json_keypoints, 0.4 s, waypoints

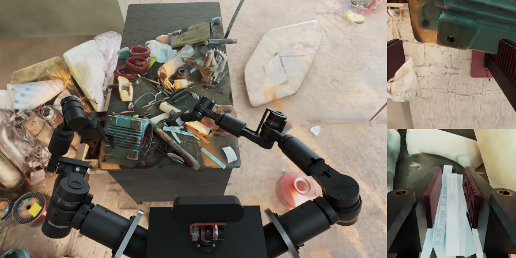R 617 171 39, 45 44 -78, 71 -71 1, 22. L 376 463 181, 1 1 -100, 0 -100 -1, 86. Camera -141 22 1213, 51 1 -86, -2 -100 -2
{"right": {"points": [562.7, 118.3, 131.9, 601.6, 186.4, 38.6, 631.6, 156.4, 38.9]}, "left": {"points": [374.3, 462.5, 300.6, 375.7, 410.5, 180.3, 375.6, 516.1, 180.9]}}

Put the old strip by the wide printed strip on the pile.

{"right": {"points": [549.4, 115.7, 193.7, 588.1, 175.5, 94.7, 616.2, 141.3, 94.8]}, "left": {"points": [374.4, 462.6, 300.4, 375.8, 410.5, 180.1, 375.5, 516.1, 180.8]}}
